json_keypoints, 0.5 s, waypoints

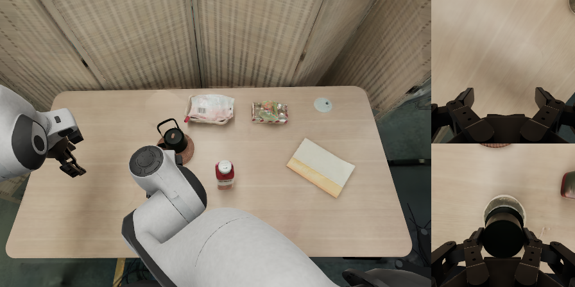R 339 133 133, 0 0 -100, 15 -99 0, 52. L 418 427 220, 0 -1 -100, -81 -59 0, 85. Camera 177 -23 901, 42 5 -91, 5 -100 -3
{"right": {"points": [339.1, 132.5, 253.5, 333.6, 168.3, 133.5, 344.6, 97.0, 133.4]}, "left": {"points": [418.5, 428.0, 339.8, 375.9, 396.5, 220.1, 460.6, 458.2, 219.6]}}

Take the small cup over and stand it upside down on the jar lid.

{"right": {"points": [342.4, 131.7, 253.3, 339.8, 148.0, 133.4, 345.0, 116.4, 133.3]}, "left": {"points": [419.0, 428.0, 340.3, 376.6, 396.5, 220.5, 461.3, 458.3, 220.2]}}
